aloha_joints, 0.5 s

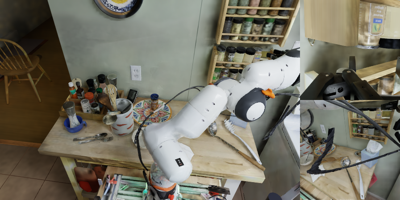R joints -55 46 -15 -53 90 75 -103, 575 -493 451, 76 63 -15, -64 76 -3, 54. Camera -499 -13 979, 76 11 -64, 14 -99 0
[-0.958, 0.796, -0.254, -0.923, 1.576, 1.310, -1.805, 0.62]

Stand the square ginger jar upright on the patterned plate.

[-0.956, 0.843, -0.255, -0.857, 1.572, 1.306, -1.753, 0.61]
